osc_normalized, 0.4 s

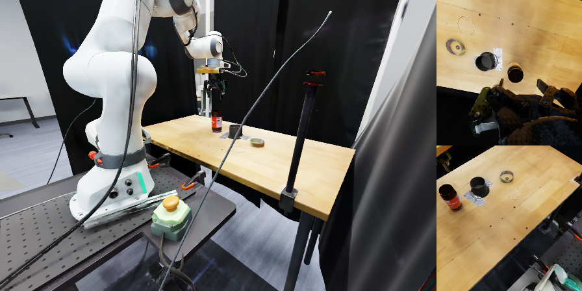R 644 265 216, 0 0 -100, -26 96 0, 84. Camera -164 -537 383, 66 64 -39, 69 -72 0

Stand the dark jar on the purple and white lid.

[-0.001, 0.003, 0.001, 0.000, 0.000, 0.000, -0.99]
